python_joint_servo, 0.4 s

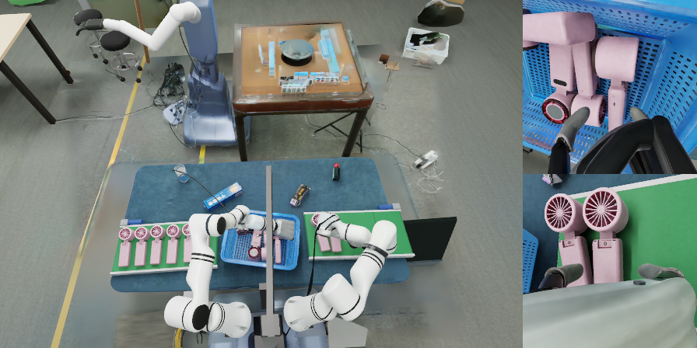R joints 46 -76 44 -102 53 103 -24, 330 -374 111, 42 30 -85, -2 -94 -34, 65, tips -1 86 133, -12 137 155, -14 79 84, -31 80 76, -48 86 70. L joints -105 -89 11 -67 116 31 -23, 348 -79 100, -18 25 -95, -6 -97 -24, 49, tips 16 85 131, 34 132 146, 27 79 92, 41 82 80, 57 89 63. Camera -125 12 1394, 54 -3 -84, -8 -100 -2
right.servo_j([0.806, -1.331, 0.776, -1.788, 0.926, 1.803, -0.426])
right.gripper.move(0.065)
right.move_thumb(-0.001, 0.086, 0.133)
right.move_index(-0.012, 0.137, 0.155)
right.move_middle(-0.014, 0.079, 0.084)
right.move_ring(-0.031, 0.080, 0.076)
right.move_little(-0.048, 0.086, 0.070)
left.servo_j([-1.841, -1.547, 0.192, -1.176, 2.019, 0.545, -0.403])
left.gripper.move(0.049)
left.move_thumb(0.016, 0.085, 0.131)
left.move_index(0.034, 0.132, 0.146)
left.move_middle(0.027, 0.079, 0.092)
left.move_ring(0.041, 0.082, 0.080)
left.move_little(0.057, 0.089, 0.063)

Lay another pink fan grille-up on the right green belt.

right.gripper.move(0.071)
right.move_thumb(-0.001, 0.086, 0.132)
left.servo_j([-1.803, -1.617, 0.182, -1.124, 2.011, 0.536, -0.362])
left.gripper.move(0.047)
left.move_ring(0.041, 0.082, 0.081)
